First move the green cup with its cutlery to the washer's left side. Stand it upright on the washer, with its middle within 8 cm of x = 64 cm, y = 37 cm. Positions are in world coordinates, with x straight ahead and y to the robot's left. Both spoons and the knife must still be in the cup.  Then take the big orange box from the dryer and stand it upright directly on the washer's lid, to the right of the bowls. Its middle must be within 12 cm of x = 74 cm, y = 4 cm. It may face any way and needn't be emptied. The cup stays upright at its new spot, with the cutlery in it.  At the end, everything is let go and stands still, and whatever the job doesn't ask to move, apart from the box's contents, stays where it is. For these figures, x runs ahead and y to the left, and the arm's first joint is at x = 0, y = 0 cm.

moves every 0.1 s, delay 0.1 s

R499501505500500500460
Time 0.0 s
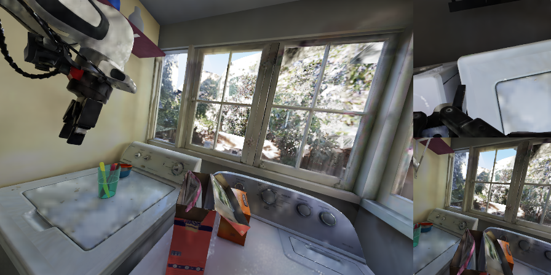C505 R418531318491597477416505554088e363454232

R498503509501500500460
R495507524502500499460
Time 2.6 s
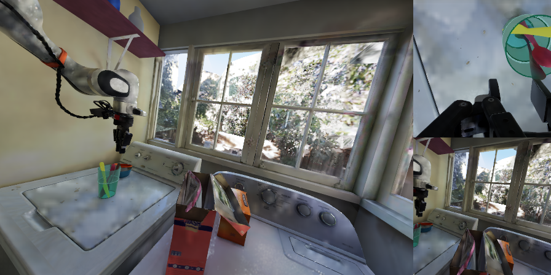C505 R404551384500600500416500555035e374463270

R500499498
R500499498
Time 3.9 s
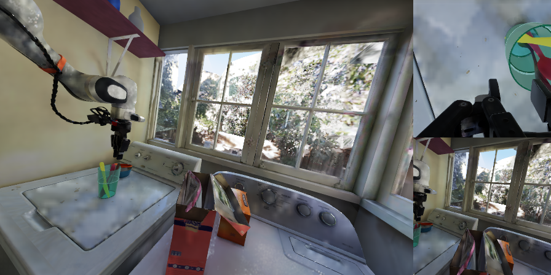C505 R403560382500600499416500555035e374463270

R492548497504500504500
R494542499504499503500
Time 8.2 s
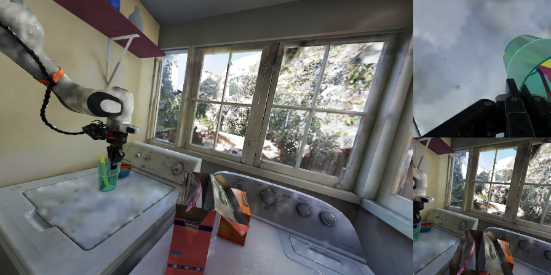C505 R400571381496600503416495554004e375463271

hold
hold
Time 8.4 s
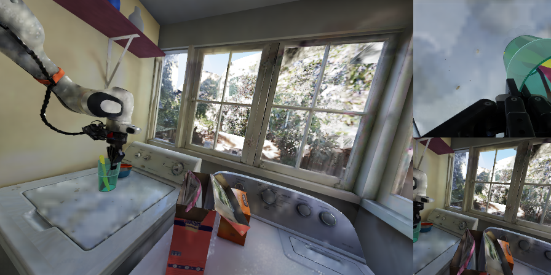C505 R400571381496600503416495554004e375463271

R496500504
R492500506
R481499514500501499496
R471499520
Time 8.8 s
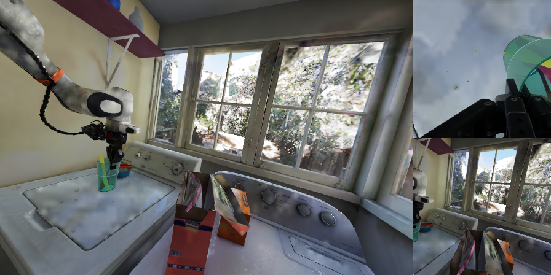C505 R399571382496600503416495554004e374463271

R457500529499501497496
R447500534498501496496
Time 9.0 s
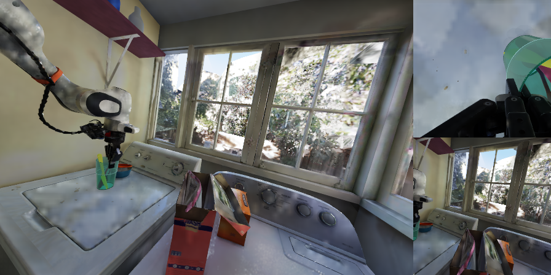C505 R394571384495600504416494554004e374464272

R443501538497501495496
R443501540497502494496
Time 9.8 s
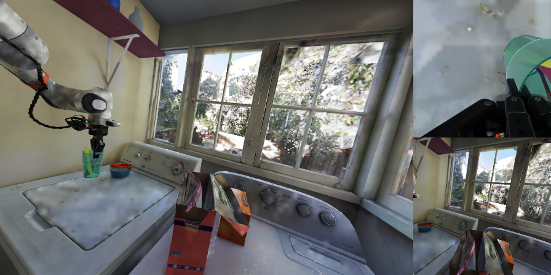C505 R358571404499600501415498553004e367473288

R489522518499502495496
R496525512499502496496
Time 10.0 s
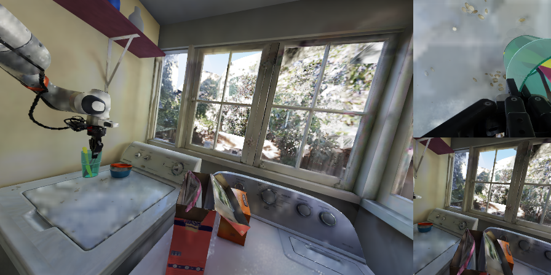C505 R354574407499600500415499553004e366476291

R500521508500502496496
R502516507501501496496
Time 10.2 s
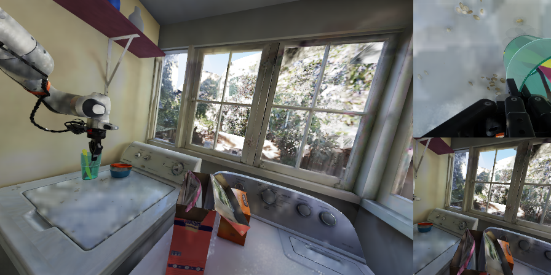C505 R353577408499600499416500554004e365479294

R502509507502501495496
R502504507502501495496
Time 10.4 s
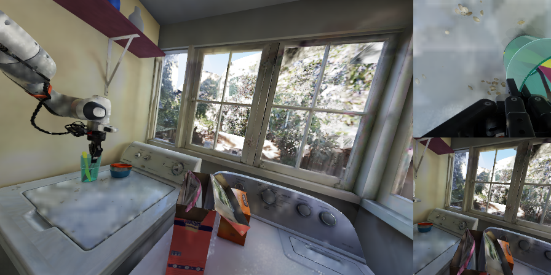C505 R353580408499600498416500554004e365480295

R502502506502501495496
R502502506502501496496
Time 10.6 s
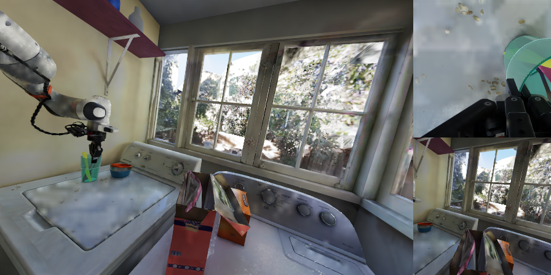C505 R353580408499600498416500554004e365480295

R502502506502501496496
R502502506502501496496
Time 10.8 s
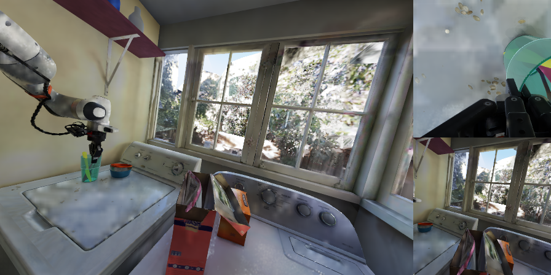C505 R353580408499600498416500554004e365480295

R501502505501501496496
R501502503
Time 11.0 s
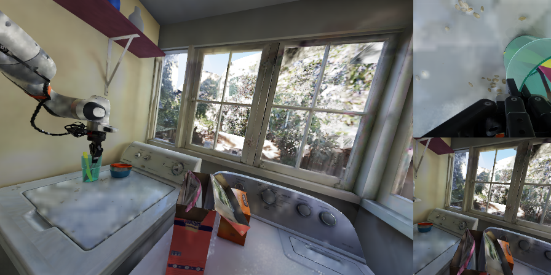C505 R353580409501600499416501554004e365480295

R502502502
R502502501
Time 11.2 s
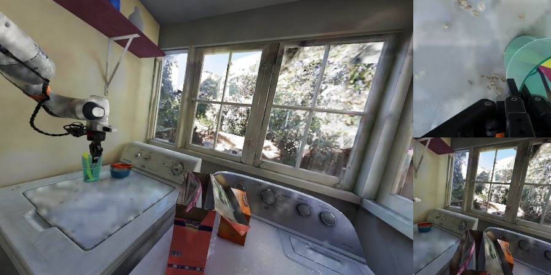C505 R353580409502600500416502554004e365480295

R503502500
R502502500
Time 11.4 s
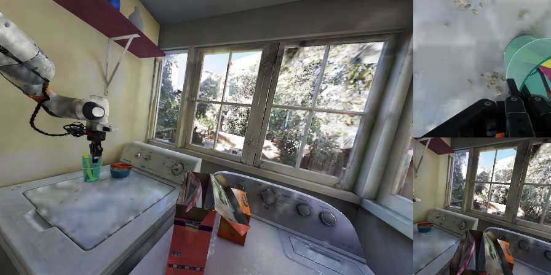C505 R353580410503600500416503554004e364480296

R502502499
R501502499
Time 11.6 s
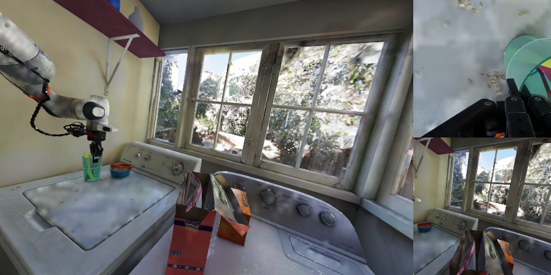C505 R353580410503600500416503555004e364480296

R501502498
R501502498
R501502498500500500532
R501502498500500500532
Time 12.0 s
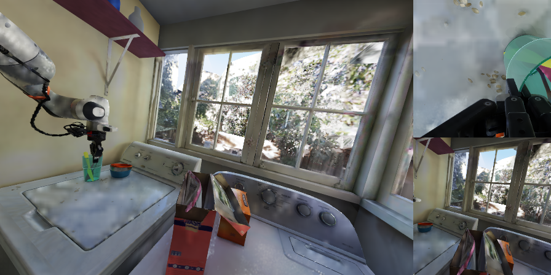C505 R353580410503600500416503555005e364481296

R501502498500500500529
R498498499500500501519
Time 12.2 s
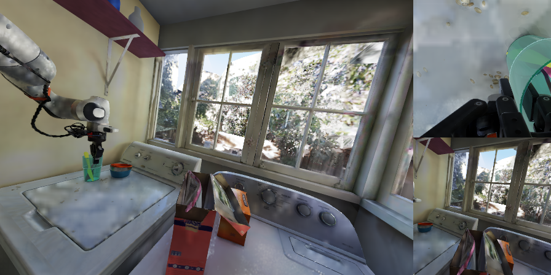C505 R354582410503600499416503555021e364481296

R496489500501500501510
R496482500
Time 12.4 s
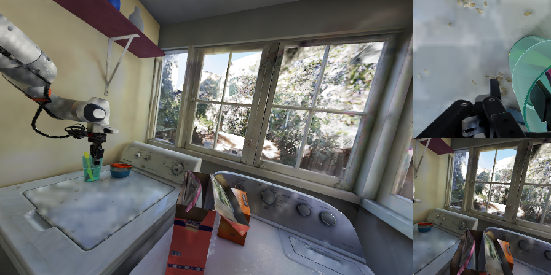C505 R354582410503600499416504555035e364481296

R496466500
R496452498
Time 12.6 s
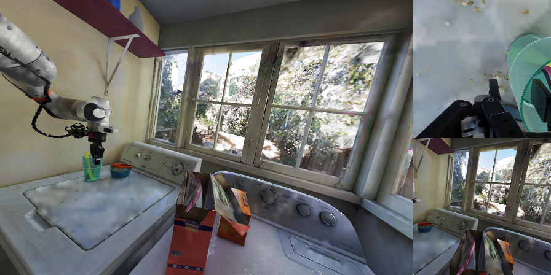C505 R354581410503600500416503555036e364481296

R498436494
R499426490
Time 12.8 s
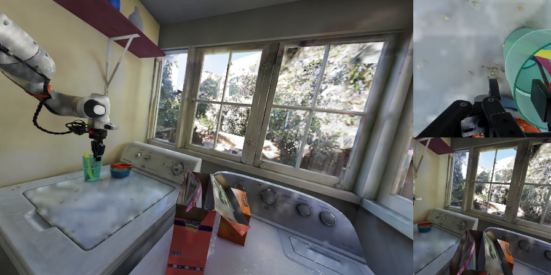C505 R354575412504600501416503555036e364480295

R510428482498498501500
R520434476498496502500
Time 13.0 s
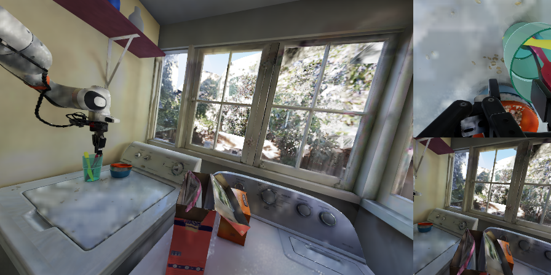C505 R355565411505600501417503555036e364478293

R540451464498493503500
R557465455498490504500
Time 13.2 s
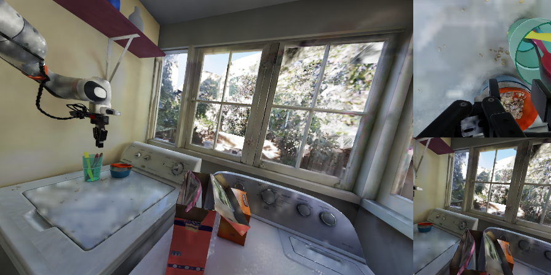C505 R359555409506600502416504554036e365475289

R568476446497488504500
R571481439497488504500
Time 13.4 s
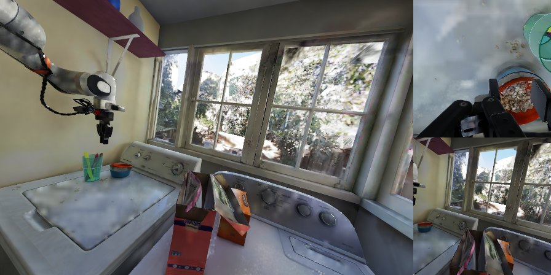C505 R369550406506600502414504551036e367471285

R569483437498488504500
R566483437499487505500
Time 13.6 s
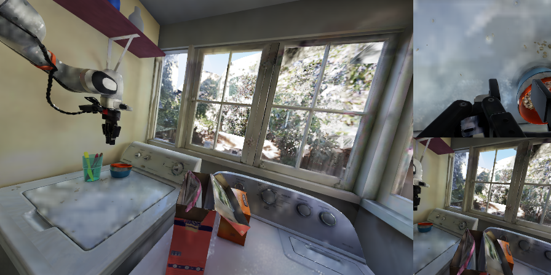C505 R382548399506600500412505546036e370468280

R564483438500487505500
R564483440500487505500
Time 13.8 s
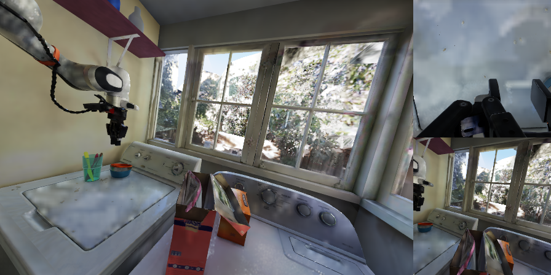C505 R394546391505600499409505541036e372464274

R563484442501487504500
R563485444501487504500
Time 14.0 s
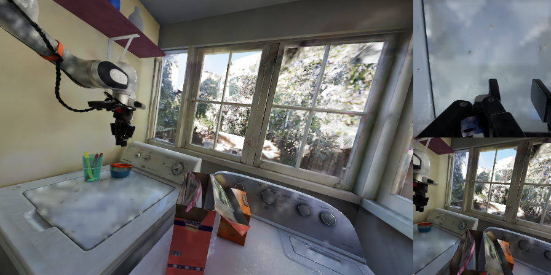C505 R407543383505600499407505536036e373462269

R562487445501487504500
R562488446502487505500
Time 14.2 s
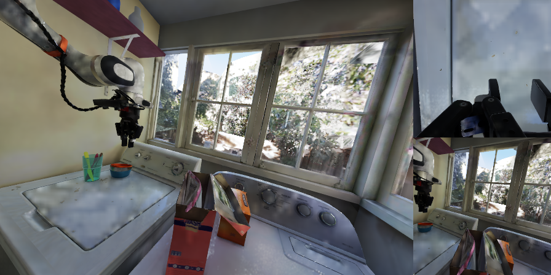C505 R419541376505600498405505531036e375460265

R562489447502487505500
R562490448502487505500
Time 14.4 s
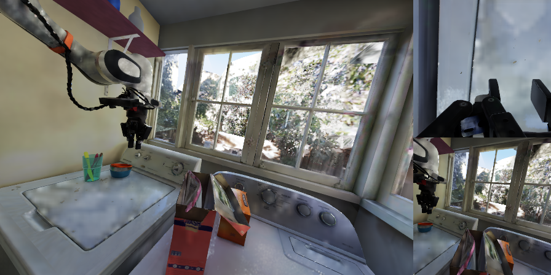C505 R431540368505600498404505526036e376460262

R562491450501487505500
R561492451501487505500
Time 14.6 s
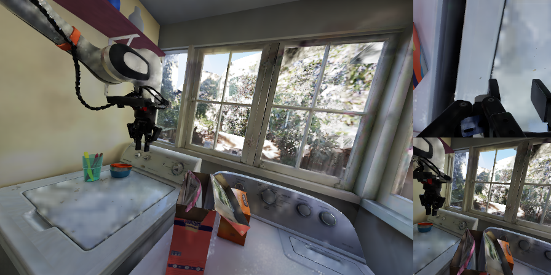C505 R443539360505600499402505521036e378459260

R561492453501487505500
R563491455502487505500
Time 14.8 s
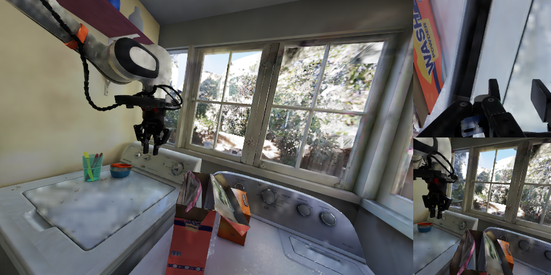C505 R455538352504600498401505515036e380459258

R564491459502487505500
R565493462501487505500
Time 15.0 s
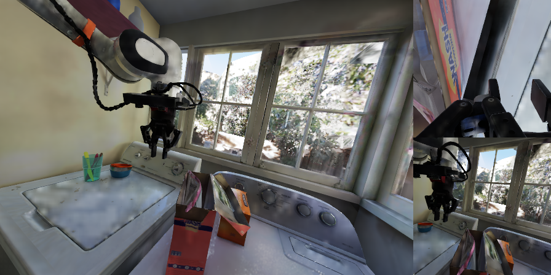C505 R466537344504600499401504510036e382459257

R557495470501488505500
R549496477501489505500
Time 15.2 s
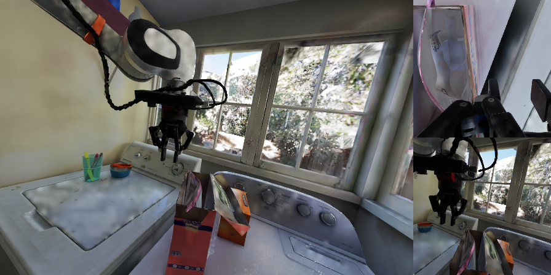C505 R477536337504600499400504505036e385460257

R534497488502491504500
R522497495502493504500
